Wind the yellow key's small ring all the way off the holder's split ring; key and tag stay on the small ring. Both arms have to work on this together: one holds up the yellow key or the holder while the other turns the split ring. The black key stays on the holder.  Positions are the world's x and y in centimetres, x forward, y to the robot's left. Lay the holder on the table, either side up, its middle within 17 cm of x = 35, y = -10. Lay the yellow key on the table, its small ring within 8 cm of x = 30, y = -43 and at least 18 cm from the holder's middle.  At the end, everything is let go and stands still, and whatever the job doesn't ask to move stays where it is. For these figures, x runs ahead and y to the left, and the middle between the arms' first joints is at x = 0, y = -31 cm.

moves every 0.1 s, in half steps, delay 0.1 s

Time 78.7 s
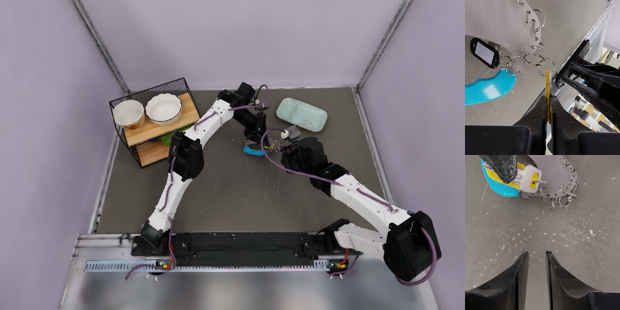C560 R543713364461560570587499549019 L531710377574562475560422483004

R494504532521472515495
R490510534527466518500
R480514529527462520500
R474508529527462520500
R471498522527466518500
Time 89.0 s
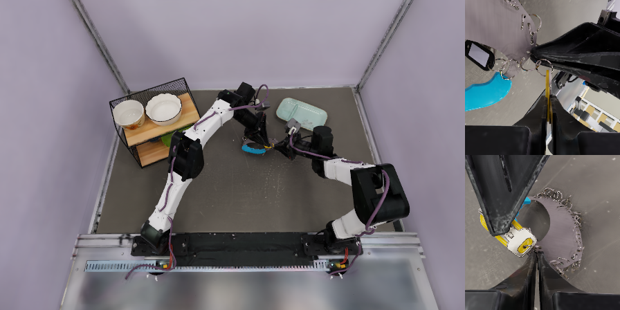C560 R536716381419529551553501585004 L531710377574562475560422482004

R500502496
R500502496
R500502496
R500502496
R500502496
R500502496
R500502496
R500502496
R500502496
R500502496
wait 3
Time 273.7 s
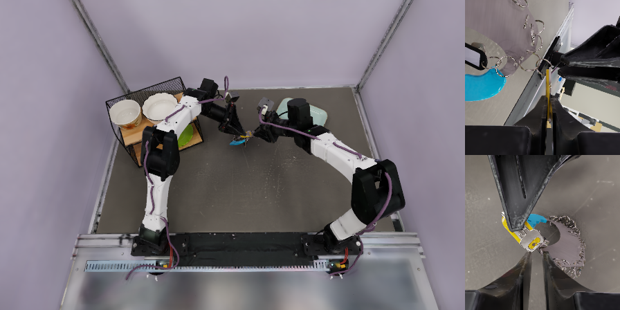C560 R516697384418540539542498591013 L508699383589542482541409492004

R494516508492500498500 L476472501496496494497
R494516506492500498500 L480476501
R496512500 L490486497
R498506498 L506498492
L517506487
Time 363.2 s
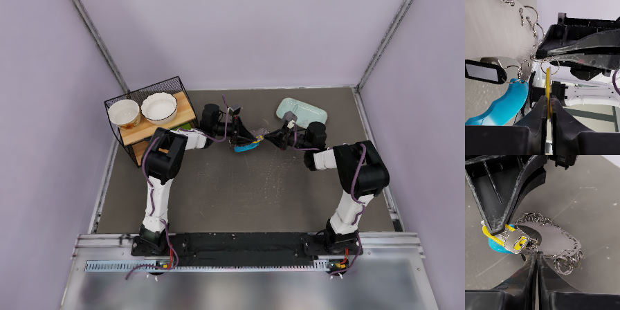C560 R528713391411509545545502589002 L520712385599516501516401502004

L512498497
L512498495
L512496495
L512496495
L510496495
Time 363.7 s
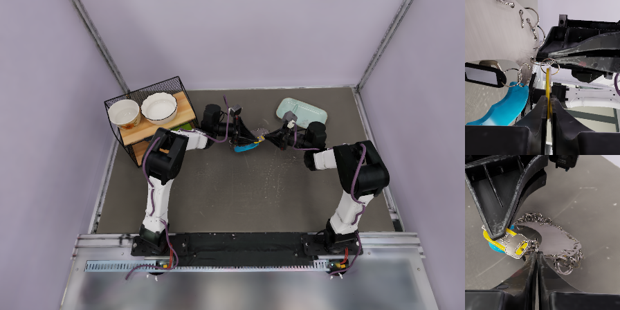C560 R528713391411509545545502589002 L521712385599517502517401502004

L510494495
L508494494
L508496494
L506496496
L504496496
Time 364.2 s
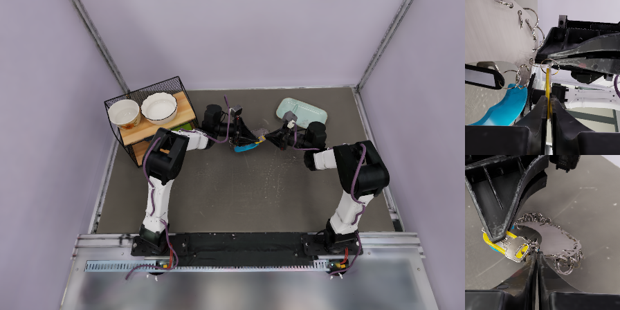C560 R528713391411508545545502589002 L522712385599517502517401503004

L504496496
L502498496
L502498498
hold
hold
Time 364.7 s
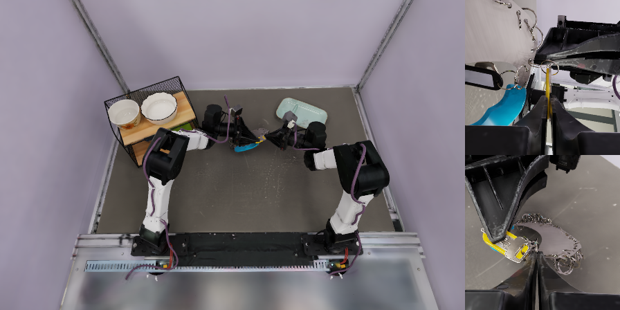C560 R528713391411508545545502589002 L522712385599517502517401503004

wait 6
L498498496
L496496496
L494496496
L492496494
R502502500 L490494493
L488494493
R502502502 L488494491
R502502502 L486494491
R502502504 L487494489
R504502506 L487494489
R504502506 L487494489
R504502506 L487494489
R504502506 L487494489
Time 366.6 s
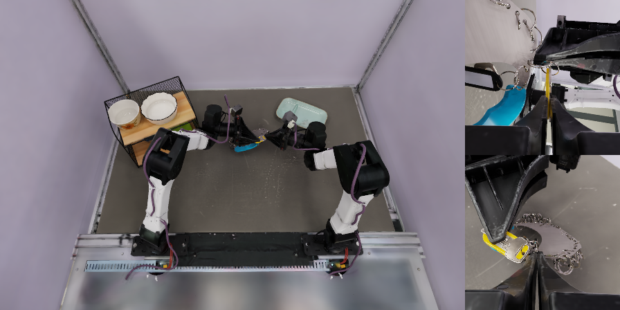C560 R528713391411508545545502589002 L522712385599516502516401502004

R504502506 L487494489
R504500508 L488492493
R505500510 L492492496
R505500512 L494494498
R505500510 L496494496
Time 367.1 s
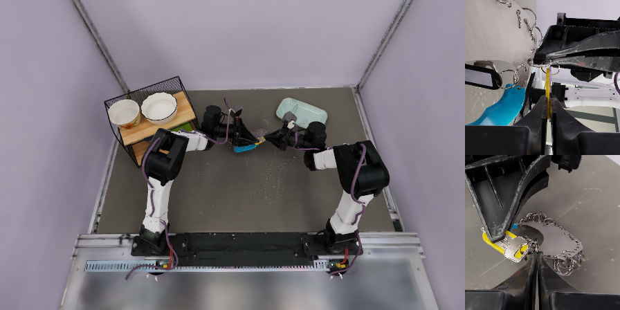C560 R527713390410508542543502590002 L521712384599516502516401502004

R505502510 L496496496
R506502508 L498498496
R506502508 L500498496
R506502508 L500498496
R506500506 L500498496
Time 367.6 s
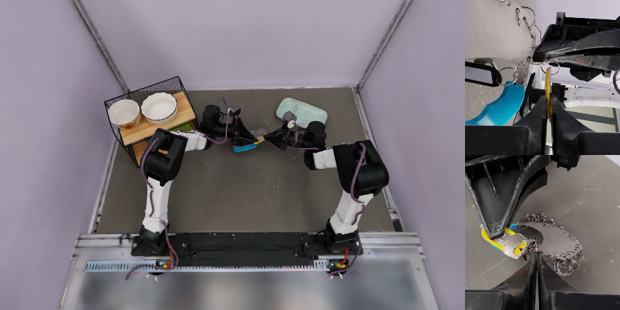C560 R527713390410508542542502590002 L520711384599517502517401502004

R506500506 L500498496
R506500506 L500498496
R506500506 L500498496
R506500506
R506500506
R506500506
R504500506 L500498496
R504500506 L500498496
R504500506 L500498496
R504500506 L500498496
R504500506 L498498498
R504500506 L494498500
R504500506 L490498501
R504500506 L488500503
R506500508 L486500503
R507500510 L486500503
R509500511 L486500503
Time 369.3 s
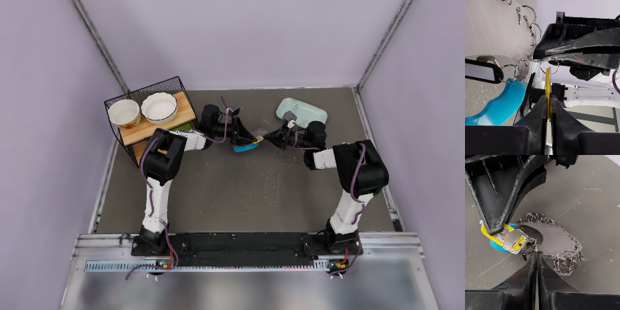C560 R527713390410508542543502590002 L519711385599517503517401502004

R511500513 L486502503
R513498513 L486502503
R515498515 L484502503
R517498515 L484502503
R521498515 L482504505496506500497
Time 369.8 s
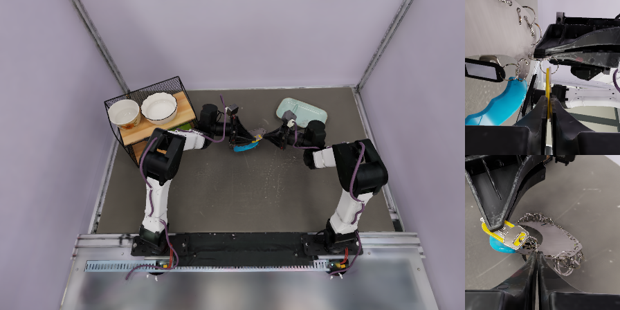C560 R527713391410508542542503591002 L518711386599517504517401501004

R523500515 L480504505496506500497
R525500515 L480506505494506500497
R525502515502506498498 L478508507494506500497
R527502516502506498498 L476510507494506500497
R527502516500508498498 L473510509494504500497
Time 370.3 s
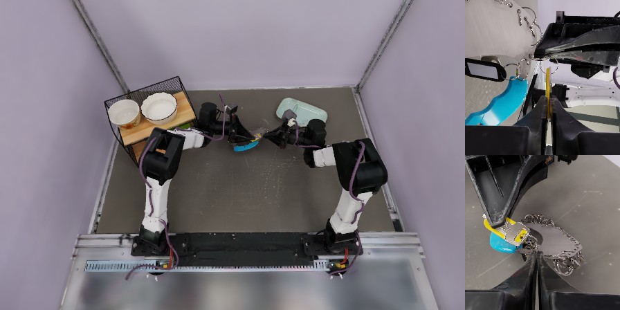C560 R527713391409508540541502591002 L517711387599517503517401500004

R529504516500508498498 L471512510494504500497
R531506516500508498498 L471514510492504500497
R531506516500510498498 L469514512492504500497
R531506516500510498498 L471514512492502500497
R533508516500510496498 L473516511492502500497
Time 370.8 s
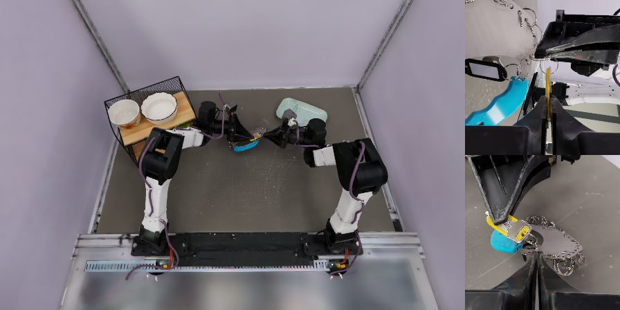C560 R527712391408507539539502592002 L517710387599517502517401499004

R533508516500512496498 L473516511492502500497
R533508516500512496498 L473516511492502500497
R533508516500512496498 L473516511492502500497
R533508516500512496498 L473516511492502500497
R533508518500512496498 L473516511492502500497
R533508518500512496498 L473516511492502500497
R533508518500512496498 L473516511492502500497
R533508516500512496498 L475516511492502500497
R533508516500512496498 L475516511492502500497
R533508518500512496498 L475516511492502500497
R533508518500512496498 L475516511492502500497
R533508516500512496498 L475516511492502500497
R533508518500512496504 L475516511492502500497
R533508518500512496500 L475516511492502500497
R533508518500512496500 L475516511492502500497
R533508518500512496500 L475516511492502500497
R533508518500512496500 L475516511492500500497
R533508518500512496500 L475516511492500500497
R533508516500512496500 L475516511492500500497
R533508516500512496500 L475516511492500500497
R533508518500512496500 L475516511492502500497
R533508518500512496500 L475516511492500500497
R533508518500512496500 L475516511492500500497
R533508518500512496500 L475516511492500500497
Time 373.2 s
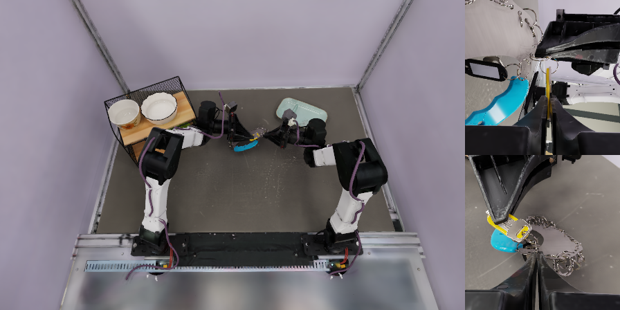C560 R527712391408507539539502592002 L516710387599517502517401498004

R533508516500512496500 L475516511492500500497
R533508516500512496500 L475516511492500500497
R533508516500512496500 L475516511492500500497
R533508518500512496500 L475516511492502500497
R533508518500512496500 L475516511492500500497
R533508516500512496500 L475516511492500500497
R533508516500512496500 L475516511492500500497
R533508516500512496500 L473516513492500500497
R533508516500512496500 L471516514492500500497
R533508516500512496500 L469518516492500500497
R535508516500512496500 L469518516492500500497
R535508516500512496500 L467518518492500500497
R535508516500512496500 L465518520492502500497
R535508516500512496500 L465520522492502500497
R537508516500512496500 L463520522492500500497
R537510516498512496500 L465522522492500500497
R537510514498512496500 L465522520490500497497
R537510516498514496500 L467522520490500499497
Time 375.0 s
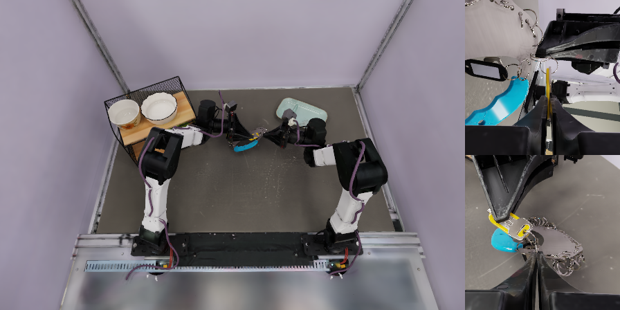C560 R526712391408507538538502592002 L516710387599517501517402498004

R537510516498514496500 L467524520490498499497
R537512516498514496500 L467524522490498499497
R537512516498514496500 L467524520490498499497
R537512516498514496500 L467524520492498500497
R537512516498514496500 L467524520492498500497
R537512516498514496500 L467524520492498500497
R537512516498514496500 L467524520490498499497
R537512516498514496500 L467524520490498499497
R537512516498514496500 L467524520490498499497
R537512516498514496500 L467524520492498500497
R537512516498514496500 L467524520492498500497
R537512516498514496506 L467524520490498499497
R537512516498514496500 L467524520490498499497
R537512516498514496500 L467524520490498499497
R537512516498514496500 L467524522492498500497
R537512516498514496500 L467524522492498500497
R537512516498514496500 L467524522492498500497
R537512516498514496500 L467524522492498500497
R537512516498514496500 L467524522490498499497
R537512516498514496500 L467524520490498499497
R537512516498514496500 L467524522490498499497
R537512516498514496500 L467524522490498499497
R537512516498514496500 L467524522490498499497
R537512516498514496500 L467524522490498499497
R537512516498514496500 L467524522492498500497
R537512516498514496500 L467524522492498500497
R537512516498514496500 L467524522490498499497
R537510516498514496500 L467524522490498499497
R537512516498514496500 L467524522490498499497
R537512516498514496500 L467524522490498499497
R537512516498514496500 L467524522492498500497
R539512516498514496500 L465524524492498500497
R539510516498514496500 L463524526490498499497
R539512516498514496500 L460526528490498499497
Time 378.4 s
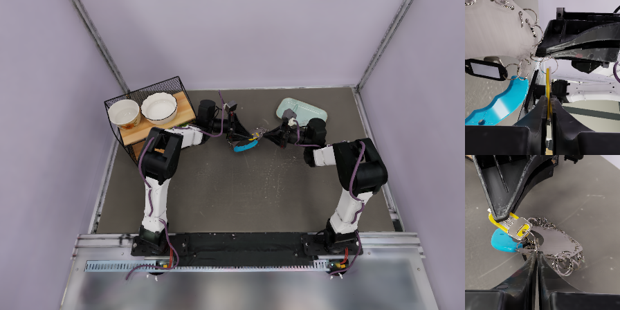C560 R526712391408507538538502592002 L516710387599517501517402498004

R539512516498514496500 L460526528490498499497
R539512514498514496500 L458526530492498498497
R539512514498514496500 L458526530492498500497
R539512514498514496500 L456528532492498500497
R537512514498514496500 L460526532492496500497
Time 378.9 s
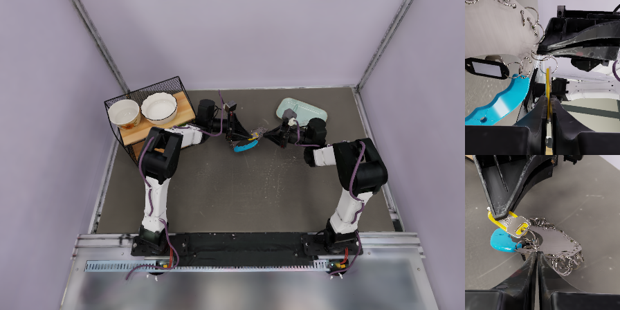C560 R527711391408506538538501592003 L515710387599517499517401499004

R537512514498514496500 L462526532494494500497
R537512514498514496500 L462526532494494500497
R537512514498514496500 L462526532494494500497
R537514514498514496500 L462526532494494500497
R537514514496514496500 L462526532494494500497
R537514514496514496500 L462526532494494500497
R537514514496514496500 L464526532494494500497
R537514514496514496500 L464526532494494500497
R537514512496514496500 L464526532494494500497
R537514512496514496500 L464526532494494500497
R537514512496512496500 L464526532494494500497
R537514512496514496500 L464526532494494500497
R537514512496514496500 L464526532494494500497
R535514512496514496500 L466528530494494500497
R531512512496514496500 L468530528494494500497
R529512512496514496500 L473530527494494500497
R527512512496514496500 L477532525494494500497
R526512509496514496500 L479532523494494500497
R524510509496514496500 L483532521494494500497
R520510509496512496500 L485530519494492500497
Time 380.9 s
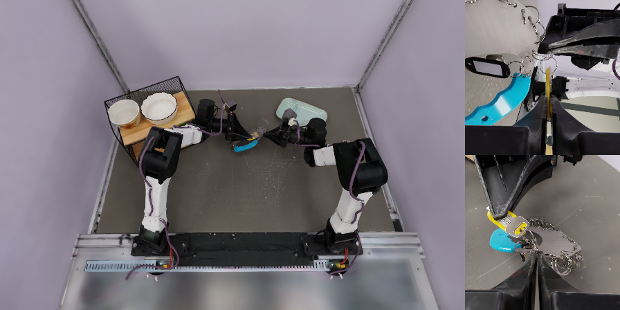C560 R527711391408506538539501592003 L515710387599517498516401498004

R518510507496512496500 L487530517492494500497
R516508507496512496500 L491528516492494500497
R514508507496512496500 L493528514492494502497
R510508507496512496500 L497526512494494502497
R508508504496512496500 L499526510494494502497
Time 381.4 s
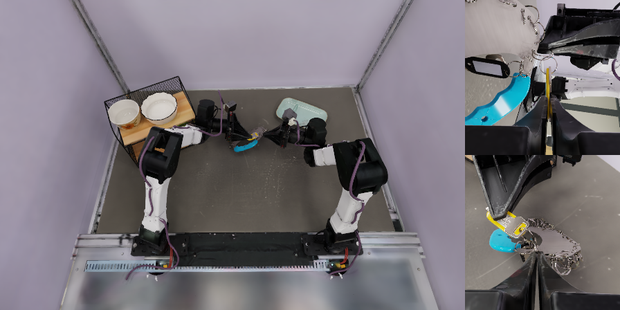C560 R527711392408506539539501592003 L515710387599516498516401499004

R506508504496512496500 L502524508494494502497
R504506504496512496500 L506522506494494502497
R506506502496512496500 L506522508494494502497
R506506502496510496500 L501522510494492502497
R506506500496510498500 L499520512496492502497
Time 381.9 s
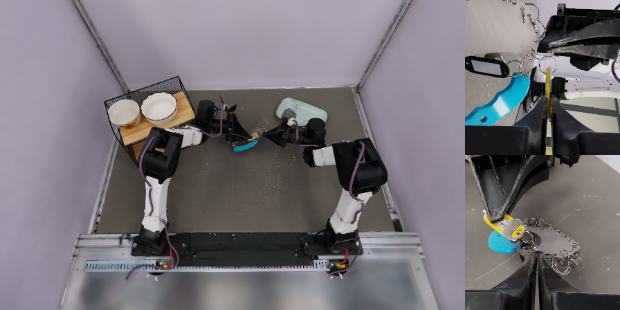C560 R526711392409507540540501592003 L515710387599516499516401500004

R508506500496510498500 L499520512496494502497
R508506500496510498500 L501520512496494502497
R508506500498508496500 L499520512496494502497
R508506500498508496500 L499520512496494502497
R508506500498508496500 L499520512496494502497
R508506500498508496500 L499520512496494502497
R508506500498508496500 L499520512496494502497
R508506500498508496500 L499520512496494502497
R508506500498508496500 L499520512496494502497
R506506500498508496500 L499520512496494502497
R508506500498508496500 L499520512496494502497
R506506498498508496500 L501520514496494502497
R506506498498508496500 L501520514496494502497
R506506498498508496500 L501522516496494502497
R504506498498508496500 L501522516496494502497
R504506498498508496500 L503522516496494502497
R504506496498508496500 L503522518496494502497
R504506496498508496500 L503522518496494502497
R504506496498508496500 L503522518498494502497
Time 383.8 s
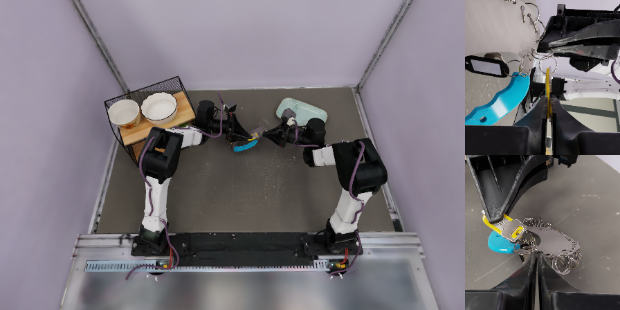C560 R526711392409507541541501591003 L515710387599516499516401500004

R504506496498508496500 L503522518498494502497
R504506496498508498500 L503522518498494502497
R504506496498508498500 L503522516496494502497
R504506494498508498500 L503522518496494502497
R504506494498508498500 L503522516496494502497
R506506496498508498500 L503522516496494502497
R504506494498506496500 L503522516498494502497
R504506494498506496500 L503522516498494502497
R504506494498506498500 L503522518498494502497
R504506494498506498500 L503522518498494502497
R506506494498506498500 L503522516498494502497
R504506494498506496500 L503522516498494502497
R504506494498506496500 L503522518498494502497
R504506494498506498500 L505524520496494502497
R504506494498506498500 L505524522498494502497
R504506494498506498500 L507526524498494502497
R504506494498506496500 L507526524498494502497
R504506494498506498500 L507526526498494502497
R504506494498506498500 L505526524498494502497
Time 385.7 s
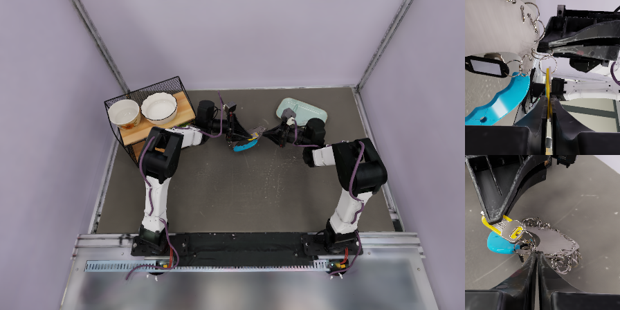C560 R526711393409507542542501591003 L515710387599516499516401500004

R504506492498506498500 L505526522496494502497
R504506492 L503524518496494502497
R504506492 L503524516496494502497
R502506492 L501522516496494502497
R502506492 L501522514496494502497
R504506492 L499522512498494502497
R502506492 L497520510498494502497
R502506492 L497522510498494502497
R504506492 L498522508496494502497
R504506492 L498522508496494502497
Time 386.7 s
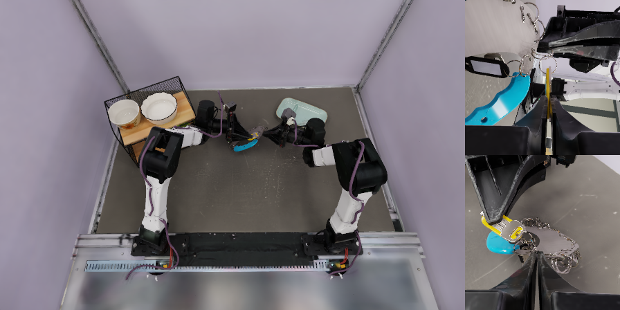C560 R526711393409507542542501591003 L515710387599515499515401500004

R504506492 L498520508496494504497
R504506492 L498520508496494504497
R504506492498504498500 L497520510496494504497
R504506492 L497520510494494504497
R504506492498504498500 L497520510494494504497
R504506492 L498520508494494504497
R504506492498504498500 L497520510496494504497
R504506492498504498500 L497520510496494504497
R504506492498504498500 L497520510496494504497
R504506492498504498500 L498520508494494504497
R504506492498504498500 L498520508494494504497
R505506490498504498500 L499522512496494504497
R503506490 L499522514494494504497
R503506490 L501524518496494504497
R503506490 L501524520496494504497
R503506488498504498500 L503524522496494504497
R503506488 L505526526496494504497
R503506488498504498500 L503526526496494504497
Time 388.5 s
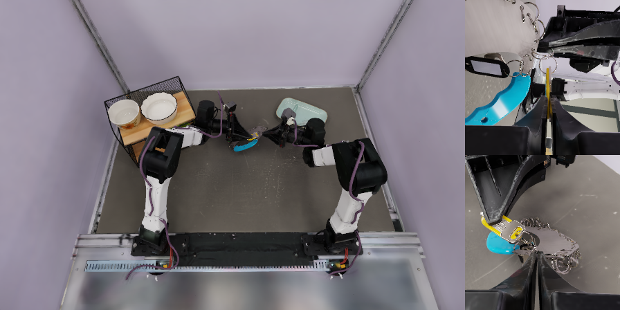C560 R526711393410507542542501591003 L515710387599515500515401500004

R503506488 L503526524496494504497
R501506486 L503528522496494502497
R501508486 L503528522498494502497
R501506486 L503528522498494502497
R501506486 L503528522498494502497
R501506486 L503528522498494502497
R501506486 L503528522498494502497
R501508486 L503528522498494502497
R501506486 L503528522498494502497
R501508484 L503526522498494502497
R501508486 L503528522498494502497
R501508484 L503528522498494502497
R501506486 L503528522498494502497
R501508486 L505528524498494502497
R501508486 L504528528498494502497
R501506486 L506528530498494502497
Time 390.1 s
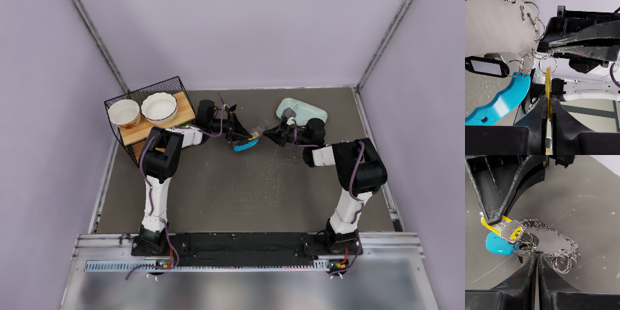C560 R526711393410507543543501590003 L515710388599515499515401500004

R501506484 L506528532496494502497
R499506482 L506526528496494504497
R497506480 L505526526496494504497
R495506480 L503524524496494504497
R493504482496494498500 L503524524498494502497
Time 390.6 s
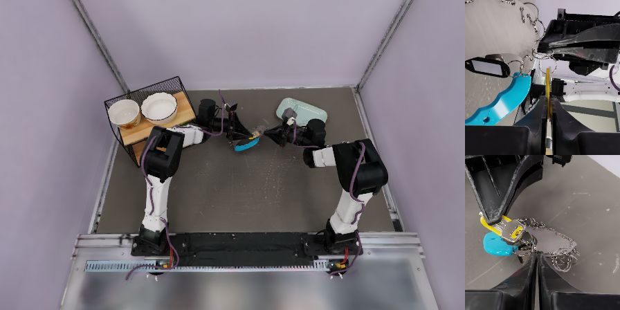C560 R527711394412507546546501589003 L516710389599516499516401501004

R493504486496494498500 L503524522498494502497
R493504490498494498500 L503522522500494502497
R490504491498494500500 L501522520500492502497
R490502493498494500500 L499520516500492502497
R490500495498494500500 L499520514500492502497
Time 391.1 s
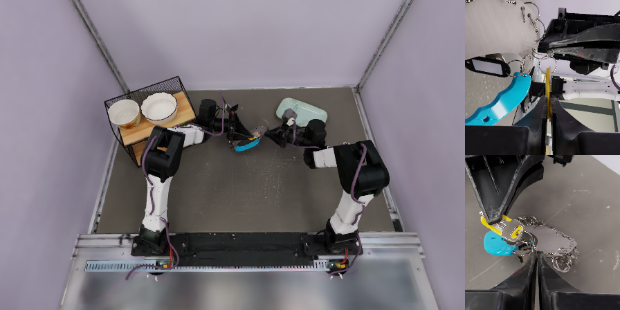C560 R528712393412509546547501588003 L516710388599515497515401502004

R490500495498494500500 L499518512500492502497
R490500497498494502500 L497518510500492502497
R490498499498494502500 L498518508500492502497
R490496501 L496516506500492502497
R492494504 L496514506500492502497
R492492506 L496512506500492502497
R492490508 L496508506500492502497
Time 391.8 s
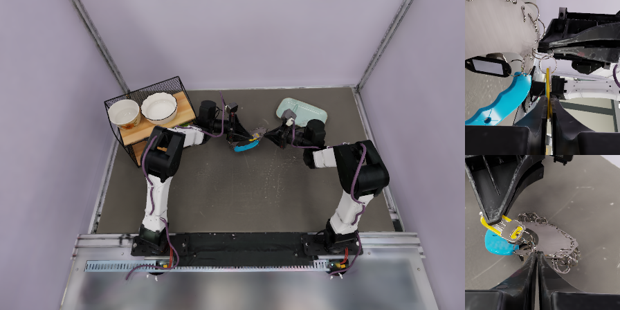C560 R527713392412510546546502589003 L516712387599515497515401502004

R494488508504496502500 L496506508500492502497
R493486510504496502500 L498506508500492502497
R493486510506496502500 L498504508500492502497
R493486510506496502500 L498504508500492502497
R493486510506496502500 L498504508500492502497
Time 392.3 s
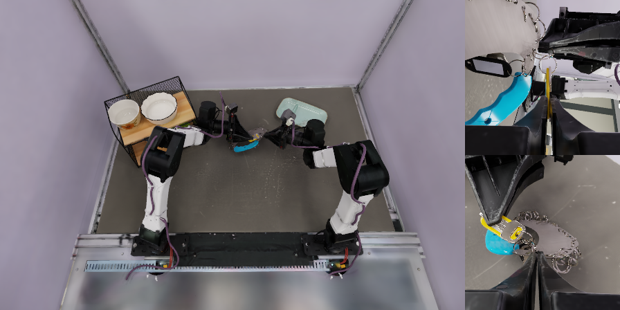C560 R527713392411510545546503589003 L516712387599515497515401502004

R496490508 L497504510500492502497
R498492506 L497506510500492504497
R500492506 L497506510500492504497
R500492504 L497506510500494504497
R500492504 L498506508500494502497
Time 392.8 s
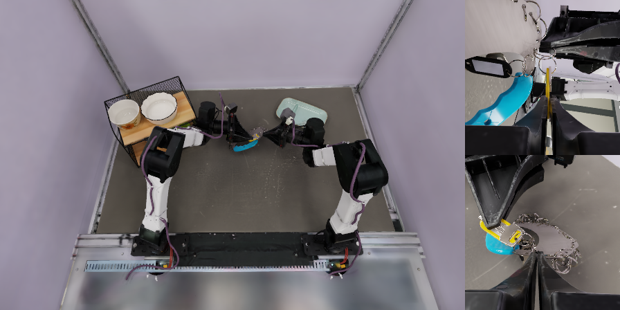C560 R526712393411510544544502590003 L516712387599515499515401501004

R500494502 L498506508
R500496502 L498506506
R500494502 L498506506
R500494500 L498504506
R500494500 L498504504
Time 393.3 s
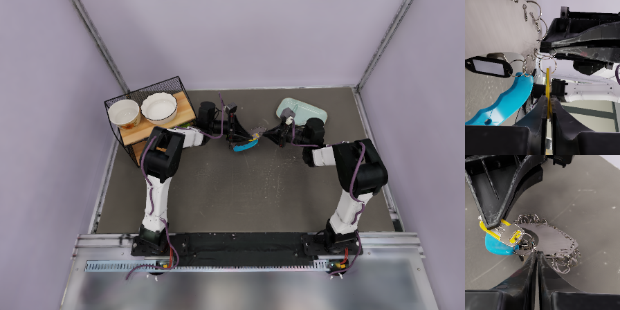C560 R526712393411509544544502590003 L516712387599516500516401501004

R500494500 L498504504
R500494500 L500504504
R500496500 L500504504
R500496498 L500506502
R500496498 L500504502
L500506502
L500506502
L500506500
L500506500
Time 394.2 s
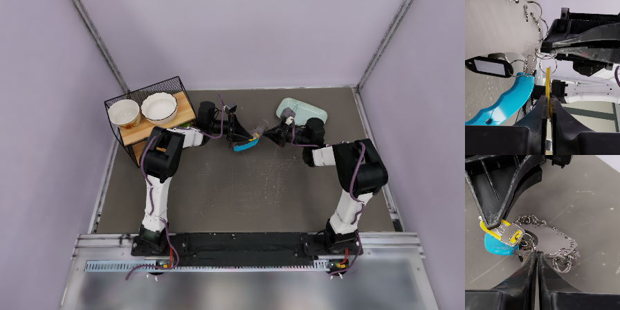C560 R526712394411509544545501589003 L515712388599516501516401501004

L500504500
L500504500
L500504500
L500504500
L500504500
L500504500
hold
L500504500
L498506502
L498506502
L498508502
L496508502
L496510502
L496510502
L496510502
L496510502
L496510500
L496510500
L498510500
L498508498
L500508498
L500508498
L500506498
L500506498
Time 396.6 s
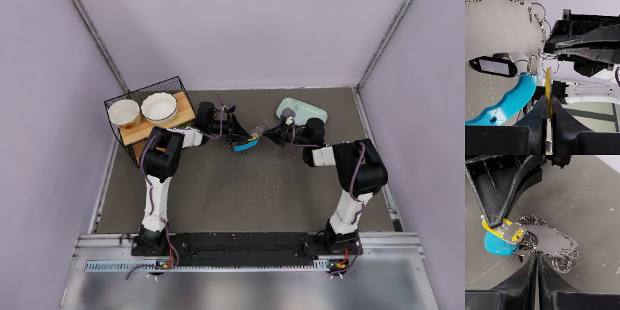C560 R526712393411509544545501590003 L515712388599516501516401501004

L500504498
L500504500
hold
R500498500502500504500 L498504500
R500498500504500508500 L496504502
R502498502507500512500 L494504504
R502498504509500515500 L492504508
R502500508513500517500 L491506512
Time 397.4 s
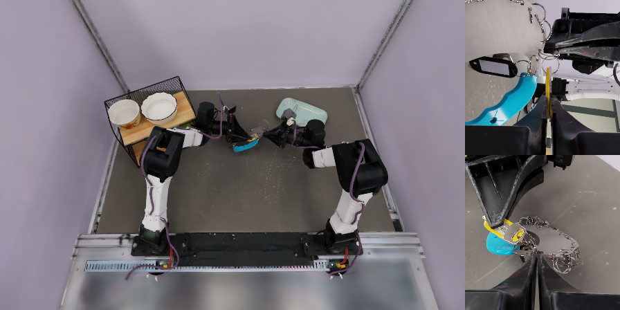C560 R526712392411507544545503589003 L515712388599515499515401500004

R502500508513500517500 L489506513
R504500508511502513500 L491506514
R504498508510502509500 L493504514
R506498508508502504500 L493504514
R505500510508502504500 L495504514498496504497
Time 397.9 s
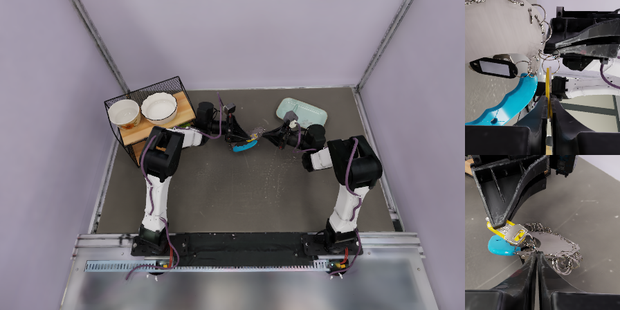C560 R526712392410499543543504590003 L514712387599514498514401500004

R505504510506504502500 L495506514496494504497
R505504510506504502500 L495506514496494504497
R505502510 L495506514496494504497
R505502510 L495506514496494504497
R506502508 L495506512496494504497
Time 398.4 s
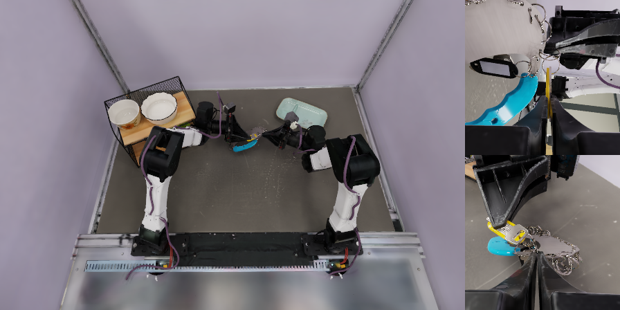C560 R526712392410496543543501590003 L514712388599514498514401499004

R506502508 L495506512496494504497
R506502508 L495506512496494504497
R504502508 L495506512496494504497
R504502508 L495506512496494504497
R504502506 L495506512496494504497
R504502506498504500507 L495506512496496504497
R504502506 L495506512496496504497
R504502506 L495506512496496504497
R504502506 L495506510494494504497
R502502504 L495506510494494504497
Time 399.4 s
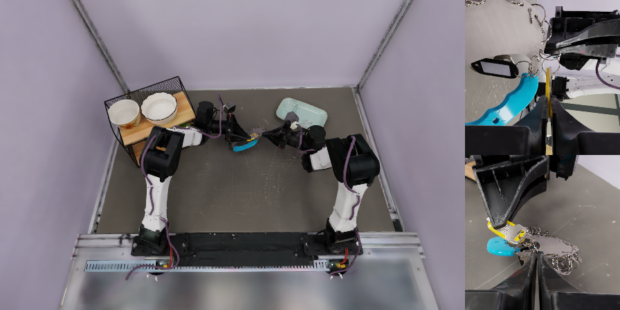C560 R526712393410496543543501590003 L514712388599514499514401498004

R502502504 L493506510494494504497
R502502504 L493506510494496504497
R502502504 L496504508494496504497
R502502504 L496506508494496504497
R502502504 L493506510494496504497
R502502504 L494504508494496504497
R502502504 L496504508494496504497
R502502504 L496504508494496504497
R502502504 L494504508494496504497
R502502504 L494504508494496504497
L494504508494496504497
L494504508494496504497
L494504508494496504497
L496504508494496504497
L494504508494496504497
L494504508494496504497
L498498506494498502497
L500492506494498502497
L504488504494498502497
L506482504494498502497
L506482504494498502497
L506482504494498502497
L504482504
L504484502
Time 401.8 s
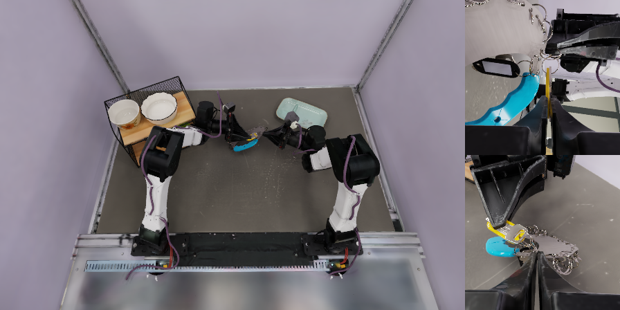C560 R526712393411496545545502590003 L514713389599515500515401499004

L502484502
L502486502
L502486502
L502484502
L502484502
L502484502
L502484500
L502484500
L502484500
L502484500
L502484500
L502484500
L502484500
L502484500
L506478500
L512472503
L514468503
L516466503
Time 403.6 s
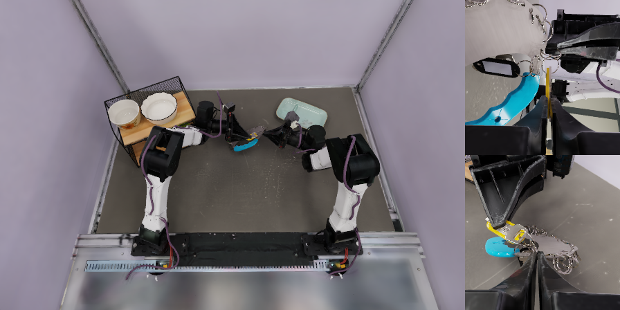C560 R527712394411496545545502589003 L514712389599516501516401500004

R498502496 L514468501
R496502494 L514468501
R496502494 L510474499
R496502494 L506478496
R496502494 L504482496
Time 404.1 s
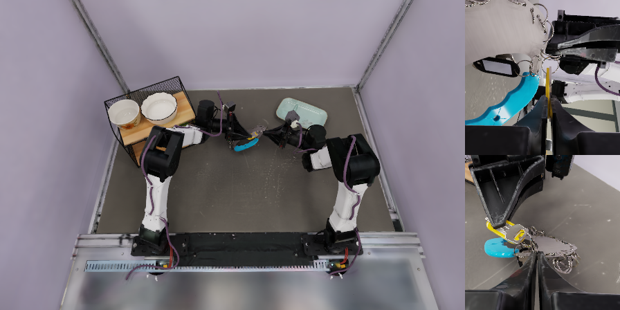C560 R527712394411496545545501589003 L514712390599516501516401502004

R496502494 L502486494
R496502494 L500488494
R496504494 L500490494
R496502494 L500490494
R496502494 L500490494
R498502494 L500490494
R498502496 L500490494
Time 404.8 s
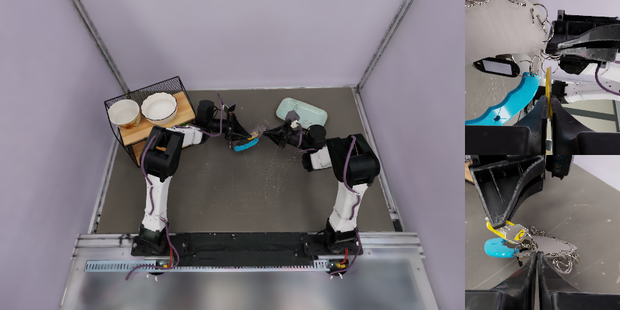C560 R527712394411496545545502589003 L514712390599516501516401501004

R498502496 L500490494
R498502496 L500490494
R498502496 L500490494
R498502496 L500488494
R498502496 L500488496
L500488496
L500486496
L500488496
L500488496
L500486496
L500486498
L500486498
L504482496
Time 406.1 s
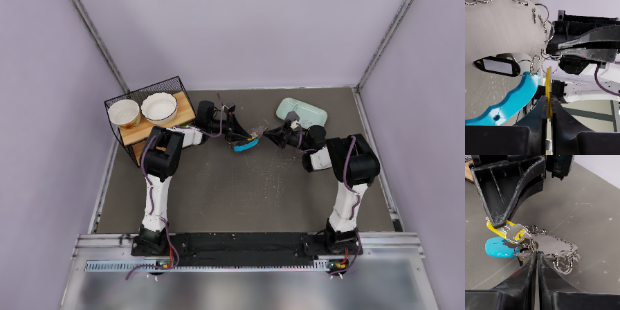C560 R527712393411496545545502589003 L514713389599517501517401503004

L508476496
L508474496
L508472496
L508476498
L506480498506500498497
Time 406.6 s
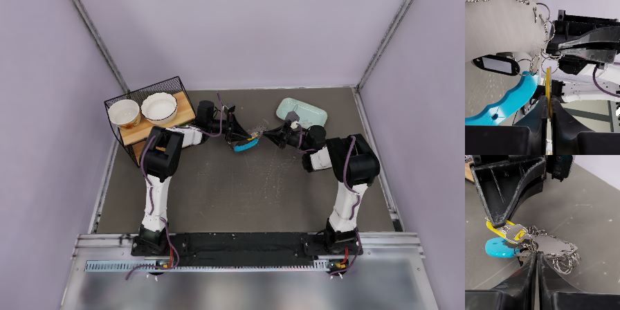C560 R527712393411496545545501590003 L514712389599517500517402505004

L506484498508500498497
L504486498508500498497
L504488498508500498497
L502490500508502498497
L504490500508502498497
L504490500508500498497
L504490500508502498497
L504490500508500498497
L504490500508500498497
L504490500508500498497
L504490500508500498497
L504490500506500498497
L502490500506500498497
L502490500
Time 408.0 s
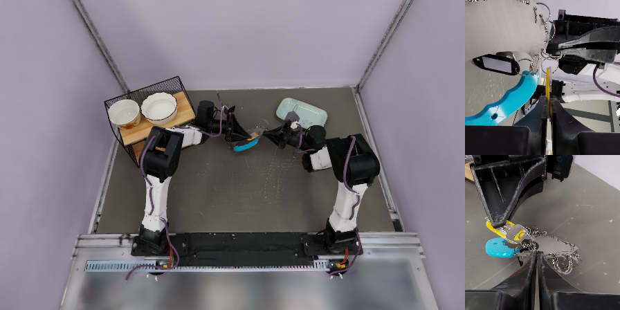C560 R527712393410496544544501590003 L514712389599517501517402505004

L502490500
L502490500
L502490502
L502492502
L502492502
L502492502
L502492502
L502492500
